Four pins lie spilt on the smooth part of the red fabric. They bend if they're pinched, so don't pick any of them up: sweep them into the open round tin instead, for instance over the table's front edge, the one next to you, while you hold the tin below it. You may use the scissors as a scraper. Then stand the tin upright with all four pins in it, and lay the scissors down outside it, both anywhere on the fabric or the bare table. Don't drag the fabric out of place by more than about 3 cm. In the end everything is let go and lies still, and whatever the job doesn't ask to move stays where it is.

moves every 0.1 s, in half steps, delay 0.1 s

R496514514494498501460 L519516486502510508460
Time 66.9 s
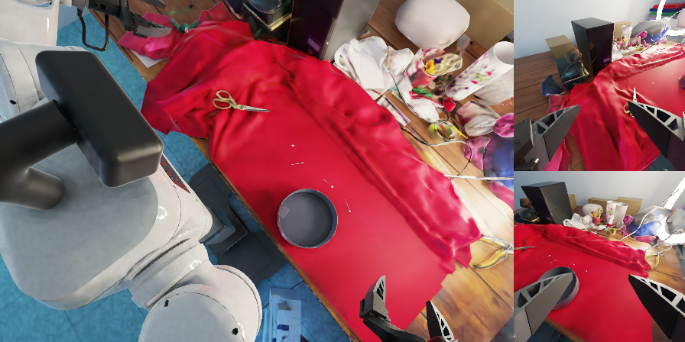C575 R570624223539557572588501452089e471592153 L442623383577560523528501404090e367625307

R490528527490498505460 L536530473503520514460
R478552553482494510465 L565556449504536527463
R472570570475492513484 L587574434505546537482e459428564
R466578583473490513494 L597582422506552539493e466412599
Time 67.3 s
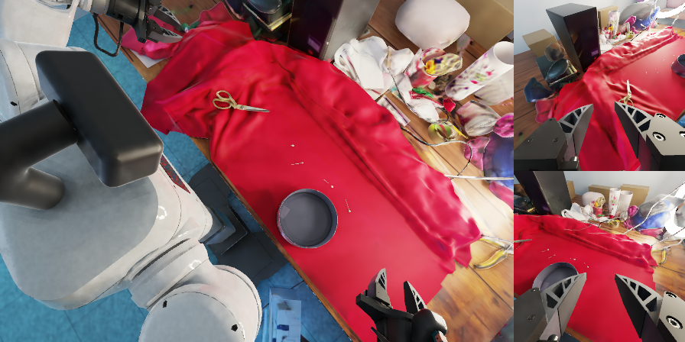C575 R567634232534568564588500453041e479591152 L454632375570571509506508400039e365618316

R465580585473490513500 L595590414505556544500
R464578586473488513500 L596588416506556542500
R465578585471488515500e645482518 L599582423508556540500
R469574571481490512500e627472524 L580580437507546533500
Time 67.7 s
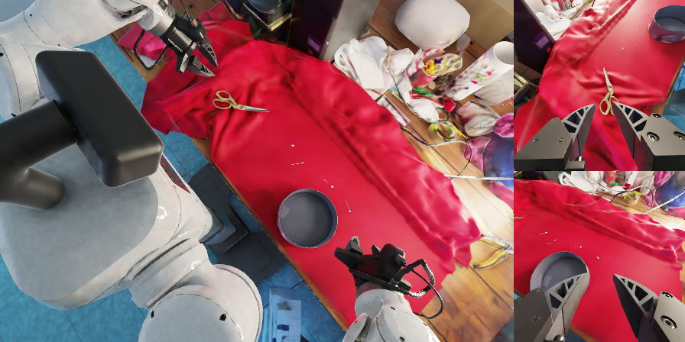C575 R561651248524583550590500457041e499590152 L475651357546588489466506406039e368603341

R475576550487492506500 L559580459509536527500
R485568528492496505500 L531574482506520516500e630276601
R488558519 L530574493506510506500e624288584
R496532507 L515558507507504504500e604290568
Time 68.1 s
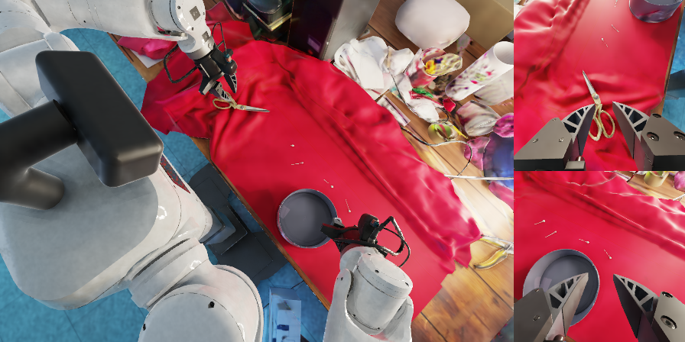C575 R559664256520586546592500460041e515587156 L482662349535592483451502413039e380592359

R496512500 L503544518508500505500e589298554
L498528525508496503500e576310544
L497514527507494500500e567322536
L499504528507494500500e560336529
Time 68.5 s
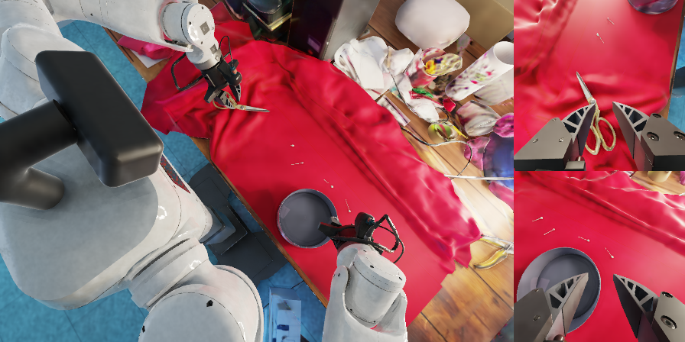C575 R558665256520587546592500461041e517587157 L483668348532593483449502414039e385586363

L502496527506496499500e556348524
L504492524504496498500e551360521
L507488523505496496500e549372517
L508488521505496496500e545384515
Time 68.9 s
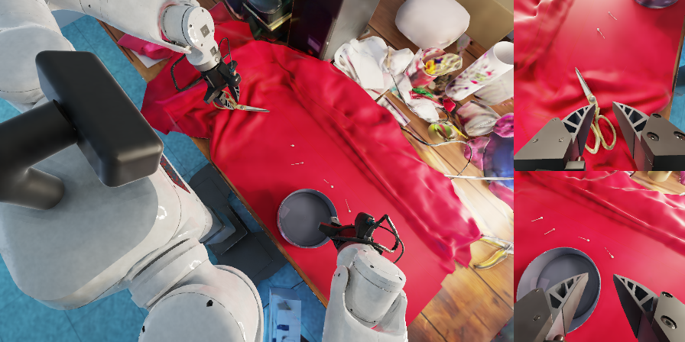C575 R558665256520587546592500461041e517587157 L482670348532593484450502414039e388579365

L507486523507496497500e540396511
L503486528507496497500e531412508
L496486536508496498500e516436501
L501486529507498500500
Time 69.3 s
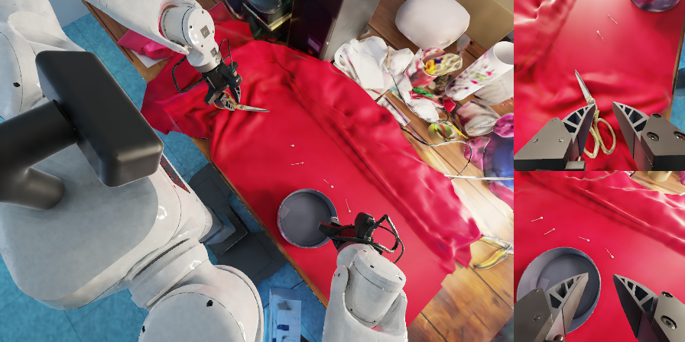C575 R558665256519587546592500461041e517587157 L482669349533593484450502413039e392570367

L505490510
L502496504
hold
hold
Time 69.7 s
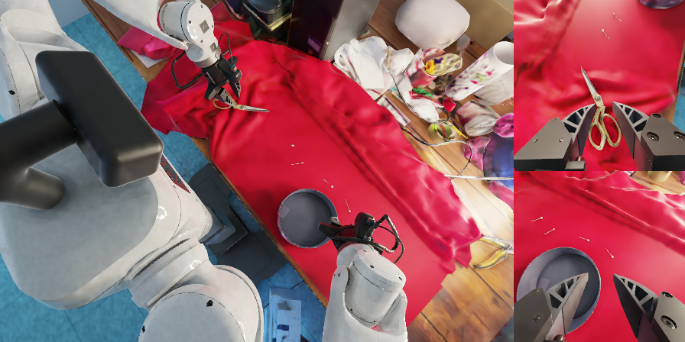C575 R558665256519587546592500461041e517587157 L483668351533593486451504413039e393566367

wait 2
R499522502 L500524504
R499544502 L500548507498500503500
R497562498 L494556506496500507500
R497568498 L492554505497502505500
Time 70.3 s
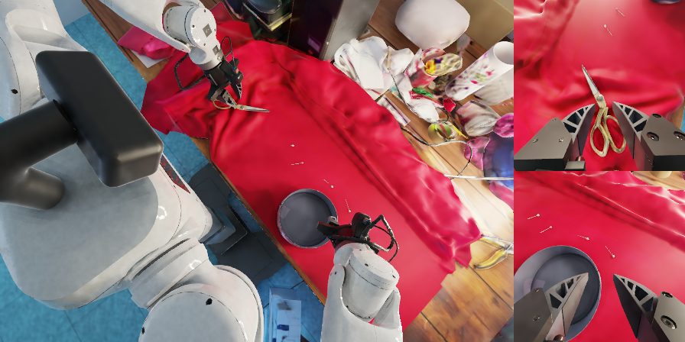C575 R558673256520586546592500460041e521586159 L483674353532593485451503413039e397566368

R498564496 L492544502e518516509
R498556496 L491536499e510518506
R499532497498500499460 L496520500500498500462
R497512498500500500460 L498510499500500500462
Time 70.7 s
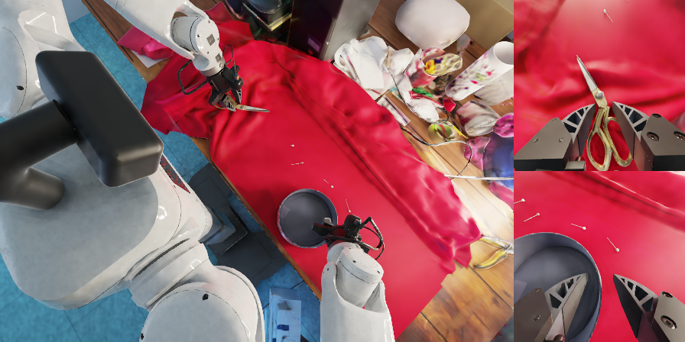C575 R558683256520587546592500460026e526585163 L482681353531594484451502413023e401567370

R497500501500500500475 L501502498500500500477
R498500499500500500494 L498502499500500500483
L498502499500500500483
L498502499500500500483
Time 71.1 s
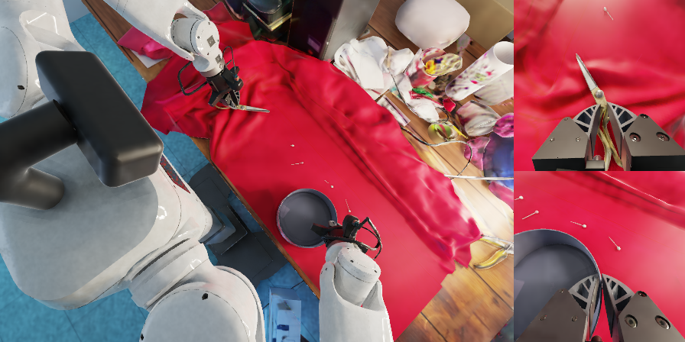C575 R558683256520586546592500460004e526585162 L482681353531594484451502413019e401567370

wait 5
R499480487 L502486497
R497458475 L503472495
R482456446503506499497 L520464480499490497490
R466464419503510499497 L538464467502480494490
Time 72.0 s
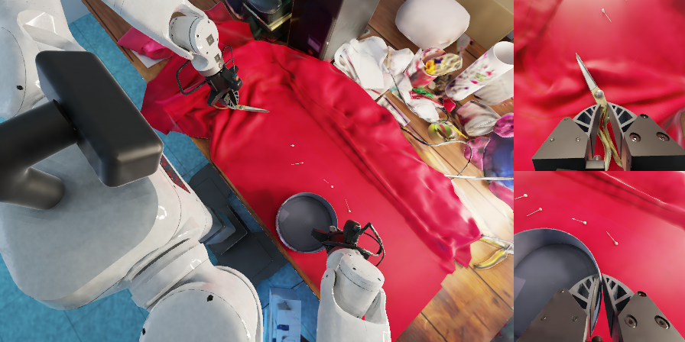C575 R556678250521587545592499460004e513584157 L483678352531594486454502411019e401568370

R445484392501516503497 L548480447500470493490
R443490385503518499497 L549498434498462492490e538530515
R436496377502518501497 L545510425497462493490e558538518
R436498374499518502497 L543512421496462495490
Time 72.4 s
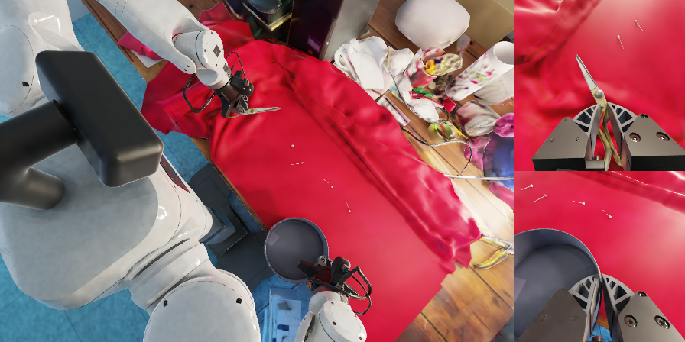C575 R544676226525586544587500451004e485576151 L493676342540592497481505402019e408572372

R437498375499518502497 L544512419498464496490
R436498377500518500497 L546510420499464494490
R436510374497520501497 L544514424497464493490e605560498
R435520376499522502497 L540516426496466495490e601572486
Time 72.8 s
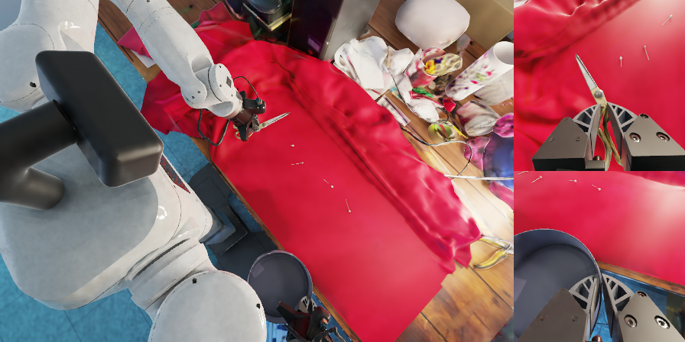C575 R531677201530586540581499441004e464565155 L503677329544589510512506401019e426580373

R455562422501518503497 L531530439497482498490
R474606462499516502497 L526538452
R488622500503512499497e511606476 L517534477
R490624505503512502497e510612485 L513524487
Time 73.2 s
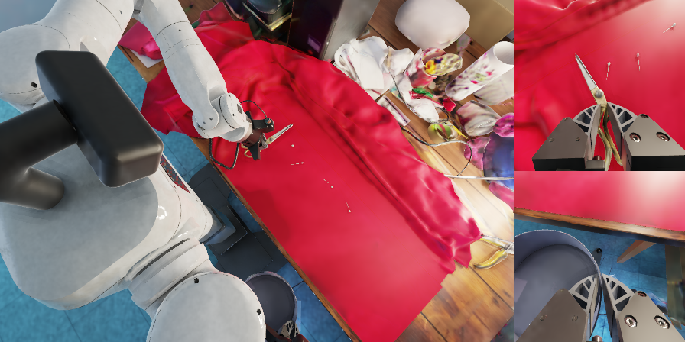C575 R524695189534587535573499432004e460571156 L508684320543589513520504402019e439589371

R511600524502510501497 L506518494
R529578540503508499497 L505516496
R550536563 L504510498
R561508572 L506502499e498510499
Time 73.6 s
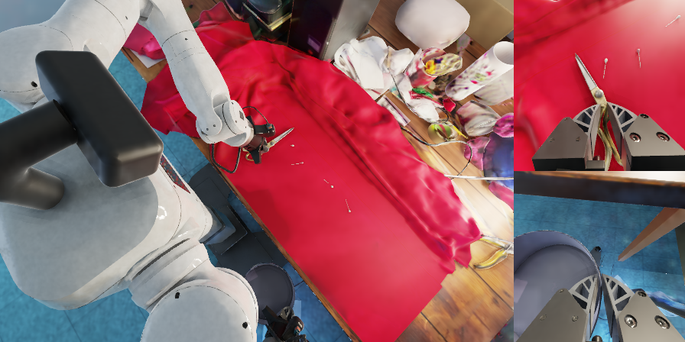C575 R528712194535587533568500427004e464589154 L508688319543589513520504402019e441591370

R563492573 L506498499
R552492564 L503498502
R530494535 L503498502
R513494517 L503498502
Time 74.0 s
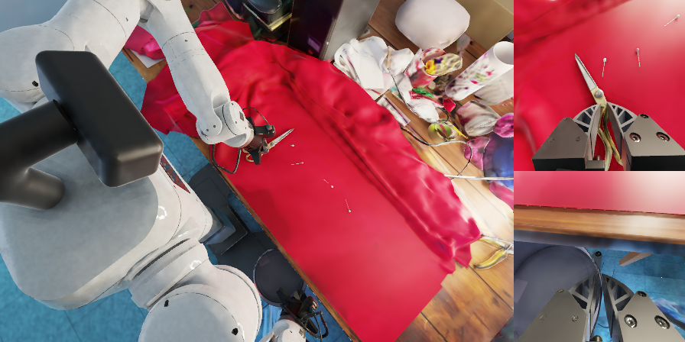C575 R537711205536587534569500427004e468596154 L508688319543589512520504402019e441592370

R504498505 L503498502
R504498505 L503498502
R506498506 L503498502
R506496506
R502498504
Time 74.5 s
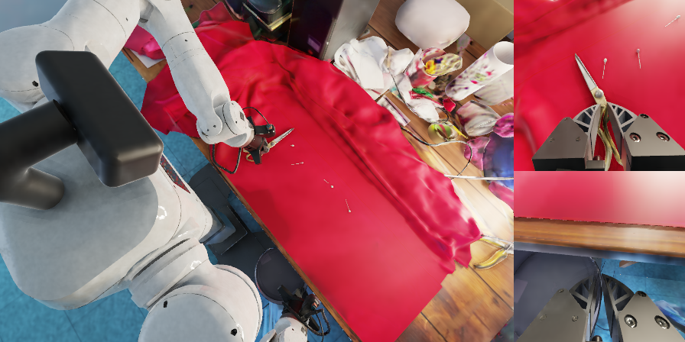C575 R538711206536587534569500427004e469597154 L509688319544589513520504402019e441592370

hold
hold
L517500485499508502490
L534502469497516505490
L545500455498516503490
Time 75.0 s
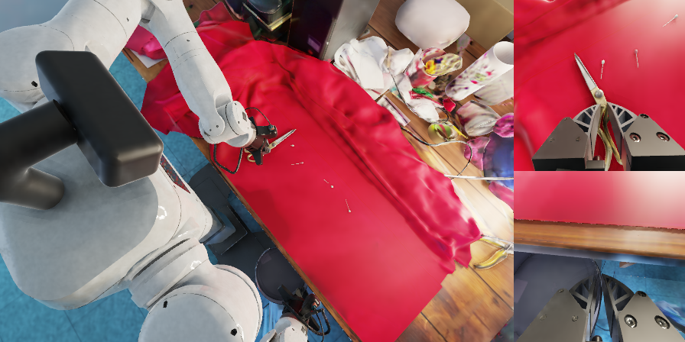C575 R538711206536587535569500427004e469597154 L512688317543590509514503401019e444593369

L545500448500514500490
L543500440498508499490e549532472
L541502439e545540467
L539504435
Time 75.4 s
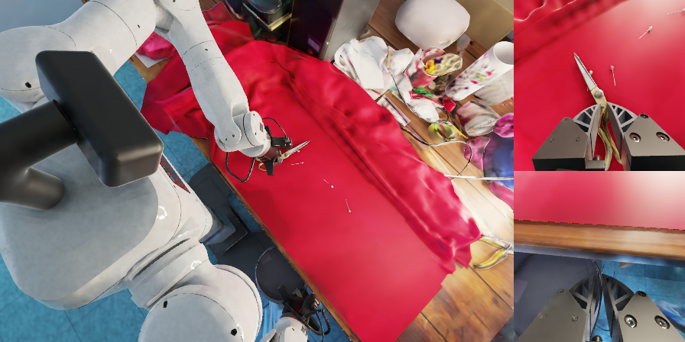C575 R538711206536587535569500427004e469597154 L522687307544590507510503401019e454596364

L539504435
L540504438
L540502438
L540502438e540534452
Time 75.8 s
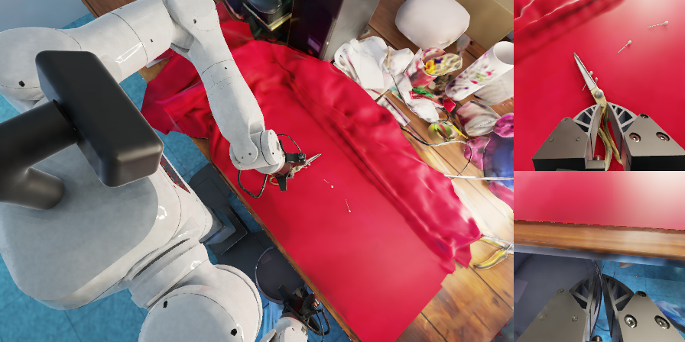C575 R538711206536587535569500427004e469597154 L530687296543590507509503400019e464601355

L541502436e537536450
L539504435
L538504436
L538502436
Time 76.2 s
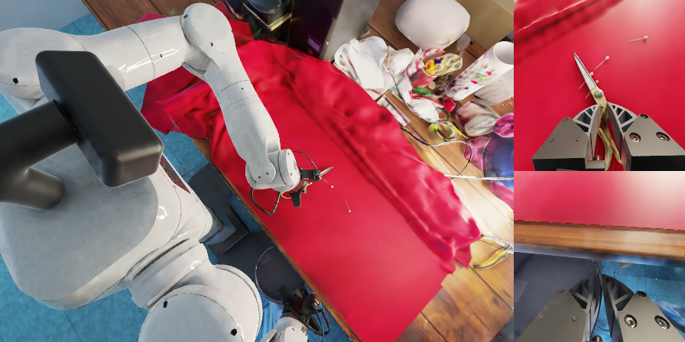C575 R538711206536587535569500427004e469597154 L538687286544590507509503400019e471605347

L538502436
L536502440
L532502447
L514502466
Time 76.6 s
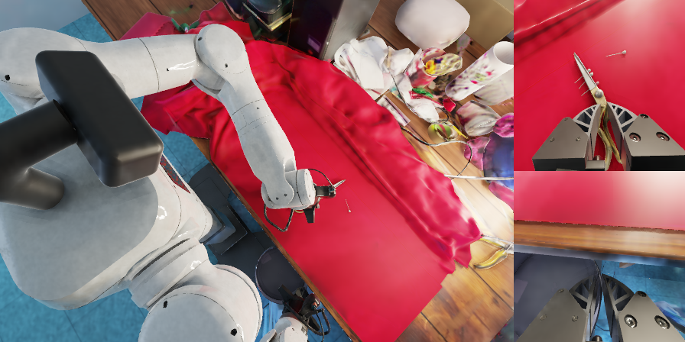C575 R538711206536587535569500427004e469597154 L548687274544590507509503400019e478607336

L501502484
L496504495
L496504495
L497502493
L497502493
L498502496
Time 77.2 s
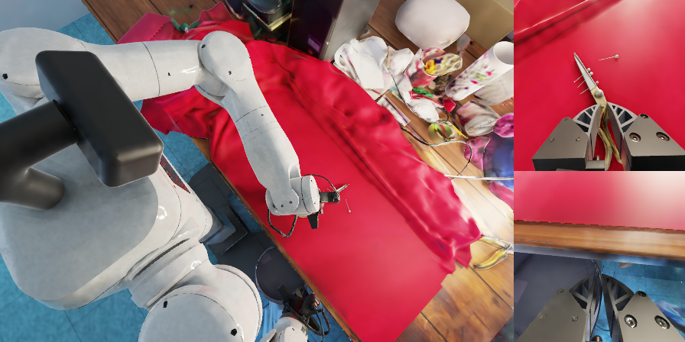C575 R538711206536587535569500427004e469597154 L548687272544590506509503400019e480607333

hold
hold
hold
L499502497500512500490
L502502497500522500490
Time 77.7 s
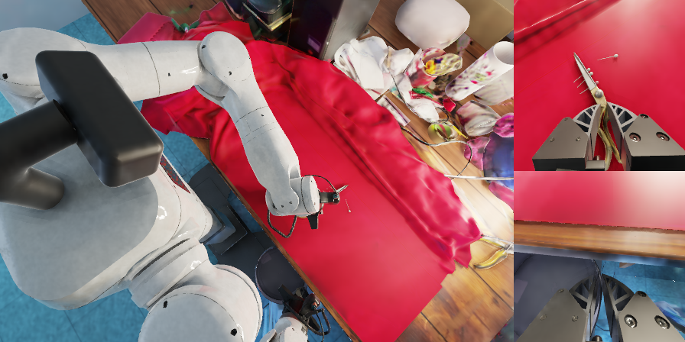C575 R538711206536587535569500427004e469597154 L548688271543590504505502400019e480606334

L506500502503534499490
L509498501503544499490
L510498504501546498490
L510498504501546498490e494480525
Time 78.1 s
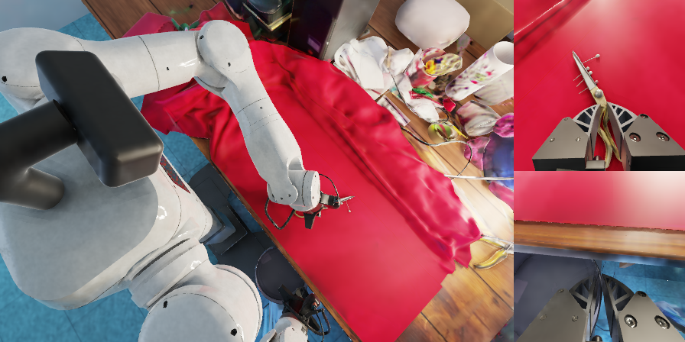C575 R538711206536587535569500427004e469597154 L549688269542590490475501403019e480603337

L510498504504548498490e495480518
L511498502501546498490
L511498505504546498490
L512498508504546498490
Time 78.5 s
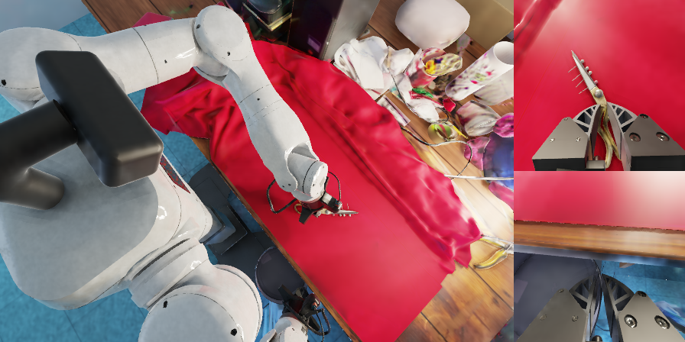C575 R538711206536587535569500427004e469597154 L550688267536590476442501418019e480597339

L508498503504546498490
L508498503504546498490
L507498500504548498490
L509498501504548498490
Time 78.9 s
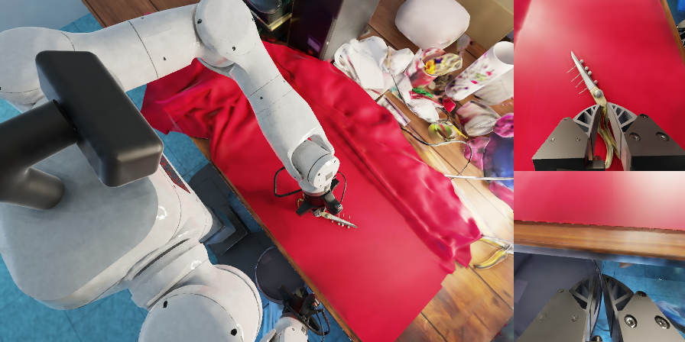C575 R538711206536587535569500427004e469597154 L550688265526590464417501444018e483590337

L507498500504548498490e514484478
L504498500502548497490e512494477
L502498494499542497490
L499500494504540498490
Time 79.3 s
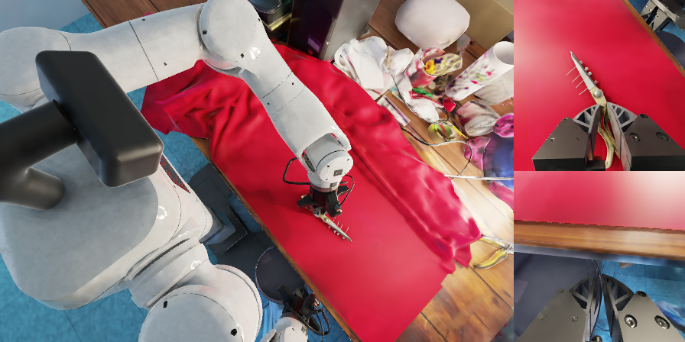C575 R538711206536587535569500427004e469597154 L549688263513589457403502475018e486587333

L480498483504524498490
L461498468502506497490e493508515
L444498457e487518525
L442498454
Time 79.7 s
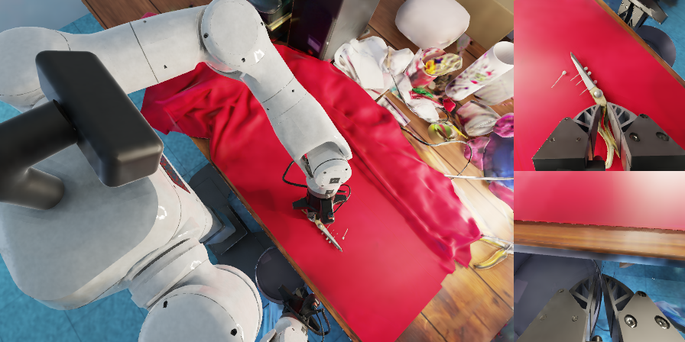C575 R538711206536587535569500427004e469597154 L542688258510590458401504485018e487587332

L444498455
L444498455
L444498455
L444498455e490536508
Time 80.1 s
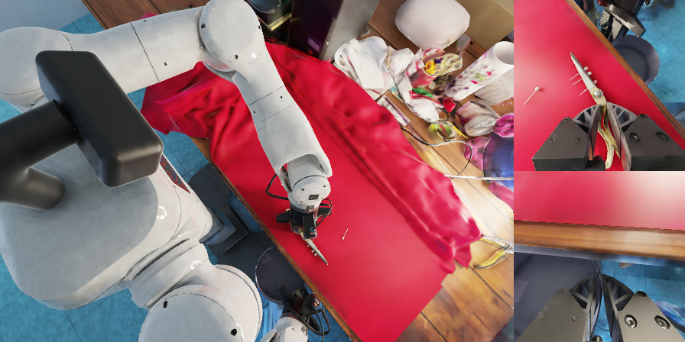C575 R538711206536587535569500427004e469597154 L532688250510590458401504485018e485589334

L447500457e490540505
L450500456498500503490
L453500463
L457500463
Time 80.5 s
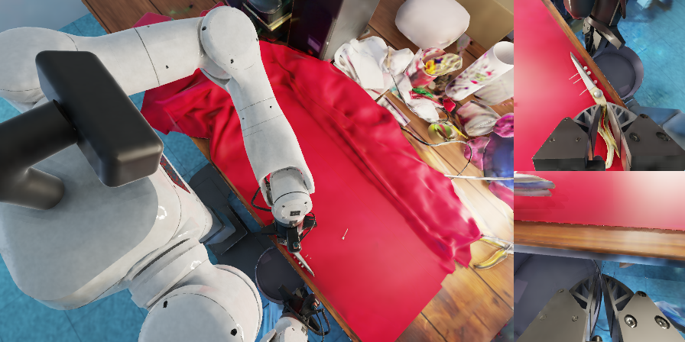C575 R538711206536587535569500427004e469597154 L521688241509590458401503485018e484595334

L459500467
L462498466
L478498479
L492496490
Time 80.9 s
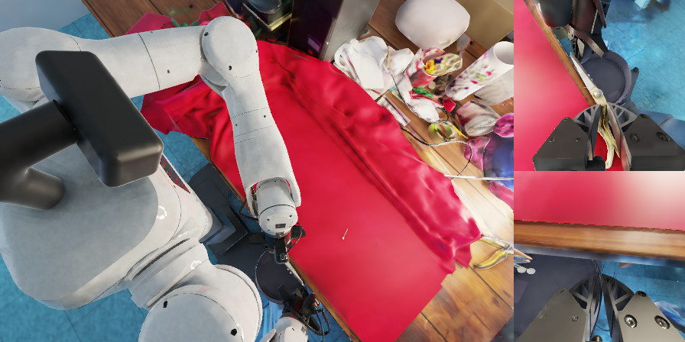C575 R538711206536586535569500427004e469597154 L515688236508590458401502485018e484598333

hold
hold
hold
hold
